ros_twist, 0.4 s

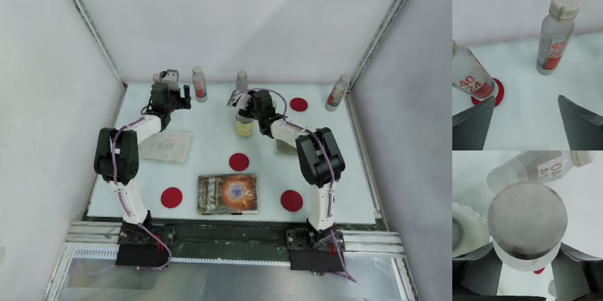R 537 -101 134, 86 29 -43, 52 -42 75, 57. L 553 231 152, 94 -12 -33, -13 -99 1, 87. Camera -175 -24 950, 50 5 -86, 4 -100 -3

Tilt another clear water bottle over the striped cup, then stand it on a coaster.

right_twist: {linear: {x: -0.001, y: -0.003, z: -0.005}, angular: {x: -0.98, y: -0.24, z: 0.36}}
right_gripper: {position: 0.030}
left_twist: {linear: {x: 0.000, y: 0.000, z: -0.001}, angular: {x: 0.00, y: 0.00, z: 0.00}}
left_gripper: {position: 0.087}
